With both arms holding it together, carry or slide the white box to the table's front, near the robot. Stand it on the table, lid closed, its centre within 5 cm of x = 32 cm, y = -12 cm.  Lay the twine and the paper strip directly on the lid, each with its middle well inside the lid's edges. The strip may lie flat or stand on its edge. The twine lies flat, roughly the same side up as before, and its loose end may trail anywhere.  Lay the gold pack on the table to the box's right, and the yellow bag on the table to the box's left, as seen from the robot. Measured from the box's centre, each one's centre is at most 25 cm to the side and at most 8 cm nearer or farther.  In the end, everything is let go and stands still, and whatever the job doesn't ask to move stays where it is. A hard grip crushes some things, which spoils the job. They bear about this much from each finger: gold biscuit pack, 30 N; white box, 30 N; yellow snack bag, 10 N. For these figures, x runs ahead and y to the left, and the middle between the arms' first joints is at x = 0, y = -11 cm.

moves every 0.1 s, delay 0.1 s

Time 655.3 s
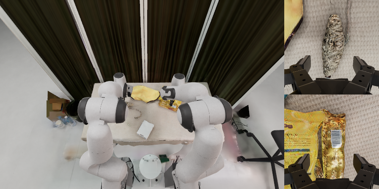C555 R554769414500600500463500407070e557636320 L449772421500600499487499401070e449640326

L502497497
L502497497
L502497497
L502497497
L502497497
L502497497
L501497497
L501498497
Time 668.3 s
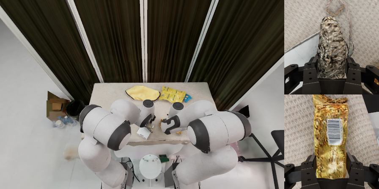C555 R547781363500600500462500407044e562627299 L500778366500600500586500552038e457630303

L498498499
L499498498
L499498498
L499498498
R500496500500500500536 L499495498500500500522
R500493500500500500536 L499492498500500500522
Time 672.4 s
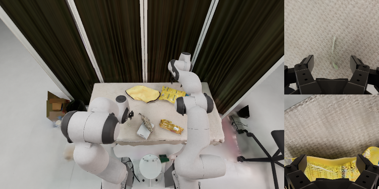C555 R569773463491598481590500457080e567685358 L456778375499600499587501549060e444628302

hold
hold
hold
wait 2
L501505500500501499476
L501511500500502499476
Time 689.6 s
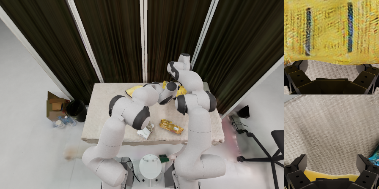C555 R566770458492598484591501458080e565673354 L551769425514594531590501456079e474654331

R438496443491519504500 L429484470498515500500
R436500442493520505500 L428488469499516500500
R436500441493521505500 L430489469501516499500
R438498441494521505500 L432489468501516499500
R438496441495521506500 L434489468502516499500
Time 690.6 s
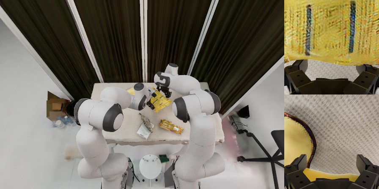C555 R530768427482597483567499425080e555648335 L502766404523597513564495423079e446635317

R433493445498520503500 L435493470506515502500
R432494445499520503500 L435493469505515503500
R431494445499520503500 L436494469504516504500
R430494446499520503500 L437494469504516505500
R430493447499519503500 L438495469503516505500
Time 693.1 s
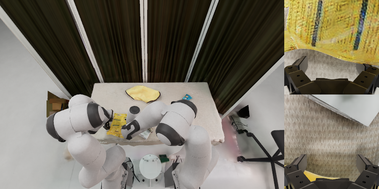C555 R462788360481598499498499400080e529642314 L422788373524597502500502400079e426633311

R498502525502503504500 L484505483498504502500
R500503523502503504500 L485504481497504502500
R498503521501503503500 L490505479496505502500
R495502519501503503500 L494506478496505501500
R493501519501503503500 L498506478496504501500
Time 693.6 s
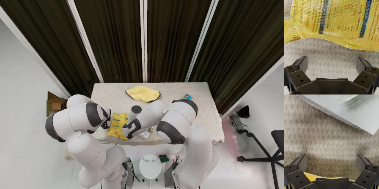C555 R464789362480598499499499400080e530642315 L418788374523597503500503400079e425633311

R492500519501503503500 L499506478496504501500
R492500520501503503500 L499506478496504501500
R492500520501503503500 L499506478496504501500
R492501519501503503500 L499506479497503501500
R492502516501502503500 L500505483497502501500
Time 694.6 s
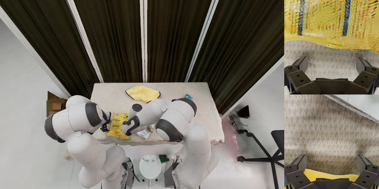C555 R462790367477597501496500400080e530644318 L417790368523597498495499400079e424633311

R501498499 L499498502
R501497499 L499498502
R501498499 L499498502
R502498499 L499498502
R502498499 L500498502
R502498499 L500498501
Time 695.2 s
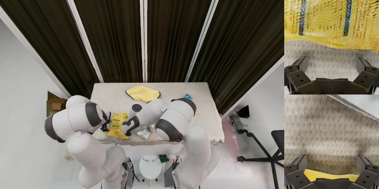C555 R462790367477597501496500400080e529644318 L417790368523597498496499400079e424633311

R502498499 L500498501
R502498499 L501498501
R502498499
R502498499
R502498499
R502498499 L502500499
R502498499 L502500499
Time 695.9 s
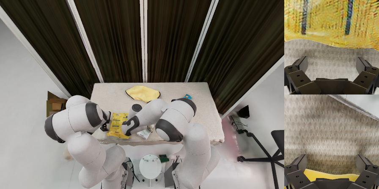C555 R462790367477597501496500400080e529644318 L417789369522598499496500400079e425633311

R502499498 L502500499
R502500498
R502500498
R501501499
hold
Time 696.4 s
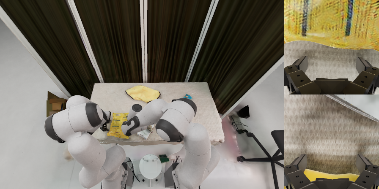C555 R462789367477597501496500400080e530643317 L417789369522598499496500400079e425633310

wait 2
R501499500 L500499499
R503498500
R508492500 L498492500
R512486499 L497486500
R514471499 L493470500
R513457498 L490456500
R510441497 L487441500
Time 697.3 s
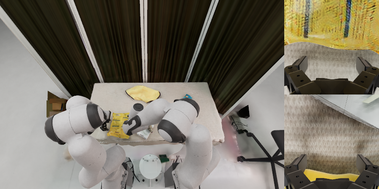C555 R465786367477597501496500400080e533641315 L417785369523597498496499400079e428631307

R509429497 L485430500
R508431497 L485430500
R509436497 L486435500
R509455497 L488452501
R508471498501501497500 L490467502
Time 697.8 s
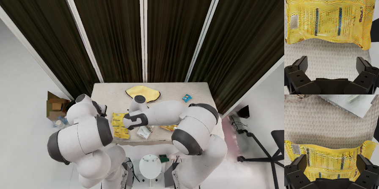C555 R466761367475597500497499400080e544631302 L415763368522597498496499400079e441626289

R507489499501501496500 L493484503
R505500500500501496500 L494494504
R504504501500501496500 L495499505
R503505502500501497500 L495500505
R503504503501501497500 L495500505
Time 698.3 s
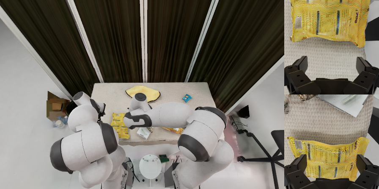C555 R467756366475597500497499400080e548629297 L414756368521598499496500400079e445625283

R502504503501501497500 L495500505
R501503503 L495500505
R499503502 L496501505
R498503501 L498502505
R498502500 L499503504
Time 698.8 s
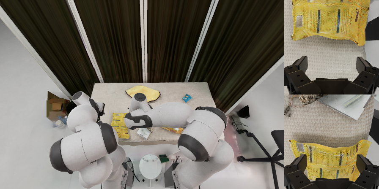C555 R468756366477597501496500400080e548629297 L413755368521598499496500400079e445625283

R497502500 L500504502
R497501501 L500503501
R498500502 L499502500
R498499503
R498499503
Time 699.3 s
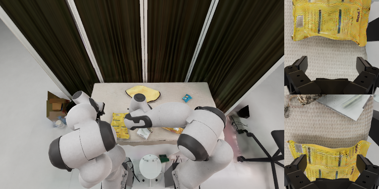C555 R468757366478598501496500400080e548629297 L413757369523597498496499400079e443625285

R498499503
R498499502
R498500501
hold
hold
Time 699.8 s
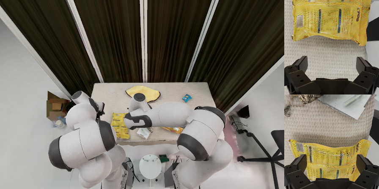C555 R468756367478597501496500400080e548629297 L412757369523597498496499400079e443625285

hold
hold
hold
hold
hold
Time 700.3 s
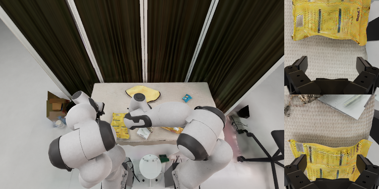C555 R468757367478597501496500400080e547629297 L412757369523597498496499400079e443625285

hold
hold
hold
hold
hold
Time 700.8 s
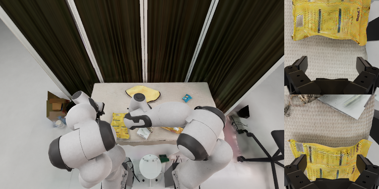C555 R468757367478597501496500400080e547629297 L412757369523597498496499400079e443625285

hold
hold
hold
hold
hold
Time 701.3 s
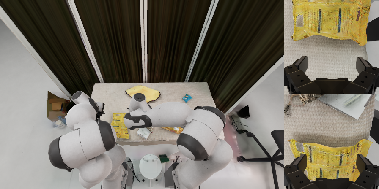C555 R468757367478597501496500400080e547629297 L412757369523597498496499400079e443625285

done
